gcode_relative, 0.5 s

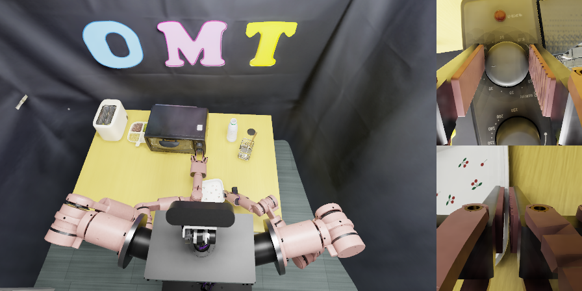R 301 -81 32, 50 41 -76, 19 -91 -37, 4. L 523 77 80, 93 5 -37, 1 99 15, 34. Camera -145 -34 1276, 52 0 -85, 3 -100 2

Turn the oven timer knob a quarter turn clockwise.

T1 G91 G1 X0.0 Y0.0 Z0.0 A0.0 B0.0 C0.0 S0.0
T2 G91 G1 X-0.3 Y-1.3 Z1.9 A0.3 B-0.3 C0.1 S52.2
